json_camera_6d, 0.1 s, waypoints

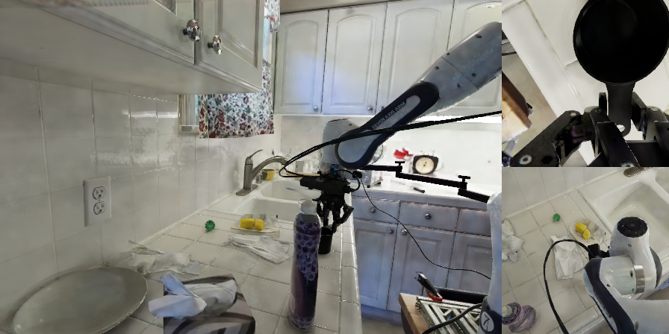R 256 198 836, -2 99 17, -69 -13 71, 22. Camera 575, 3 -99 -16
{"arm": {"position": [0.256, 0.198, 0.836], "rotation": [-0.719, 0.102, -0.687, -0.695, -0.131, 0.707], "gripper": 0.022}}

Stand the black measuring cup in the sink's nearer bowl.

{"arm": {"position": [0.256, 0.198, 0.833], "rotation": [-0.726, 0.091, -0.682, -0.687, -0.134, 0.714], "gripper": 0.000}}
